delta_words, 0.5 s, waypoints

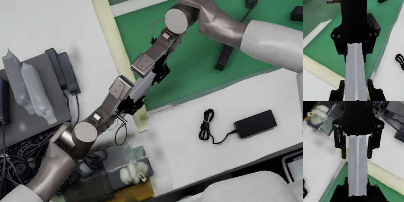R -7 1092 326, -33 87 -38, -76 0 65, 32. L -50 1092 275, 51 61 60, 76 1 -65, 47. Camera 1255, 0 97 22, 100 0 0

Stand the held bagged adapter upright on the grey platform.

R right 1 tipaway 0 close 32 L right 0 tipaway 0 close 47
